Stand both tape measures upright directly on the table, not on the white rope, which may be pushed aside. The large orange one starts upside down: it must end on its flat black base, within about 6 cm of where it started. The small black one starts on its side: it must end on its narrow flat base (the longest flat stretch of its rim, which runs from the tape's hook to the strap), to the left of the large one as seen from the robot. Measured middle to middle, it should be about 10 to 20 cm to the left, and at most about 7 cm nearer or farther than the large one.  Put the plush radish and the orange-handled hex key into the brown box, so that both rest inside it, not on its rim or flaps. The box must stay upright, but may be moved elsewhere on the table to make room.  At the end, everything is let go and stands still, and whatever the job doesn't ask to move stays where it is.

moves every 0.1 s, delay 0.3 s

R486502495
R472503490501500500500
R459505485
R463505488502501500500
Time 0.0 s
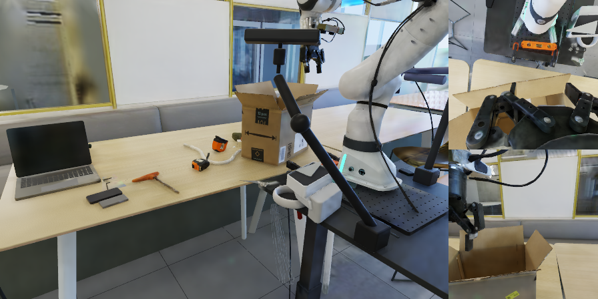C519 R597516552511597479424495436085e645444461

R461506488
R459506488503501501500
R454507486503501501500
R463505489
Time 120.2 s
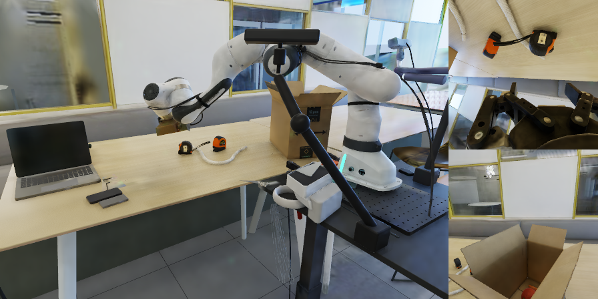C519 R449577576518557580403522506085e548497499

R497498501
R497498501
R497499501
R498499501
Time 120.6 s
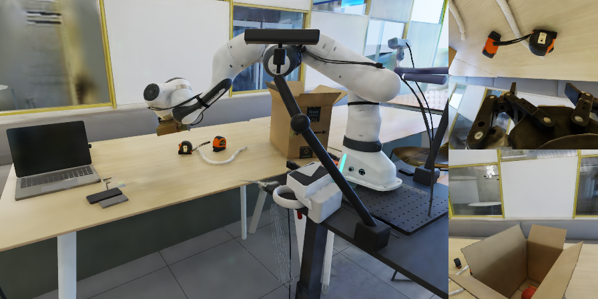C519 R449577576518557580403522506085e548497500

R498500500
hold
hold
R500502500
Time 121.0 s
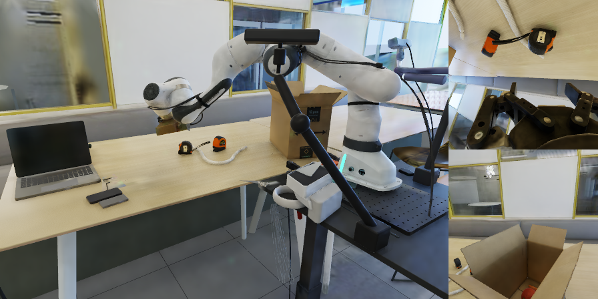C519 R449576576517557581402521506085e548497500

R500502501
R500502501
hold
hold
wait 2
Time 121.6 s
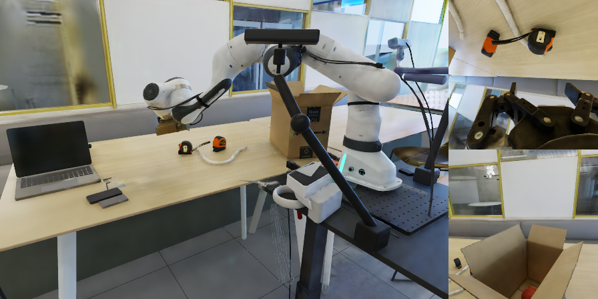C519 R448576576517557581402521506085e548497500

hold
hold
hold
hold
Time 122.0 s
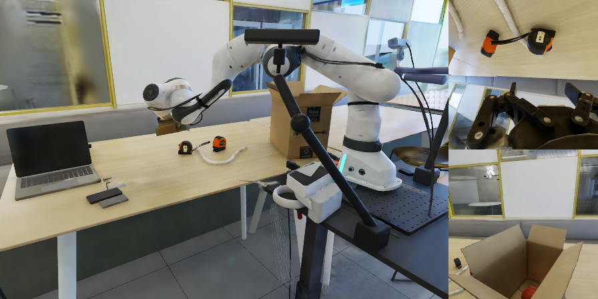C519 R448577576517556581402521506085e548497500

hold
hold
hold
hold
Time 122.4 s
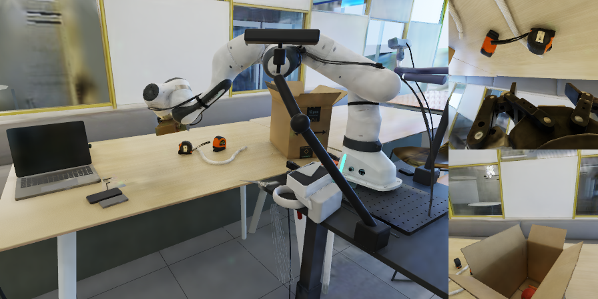C519 R448577576517556581402521506085e548497500

done
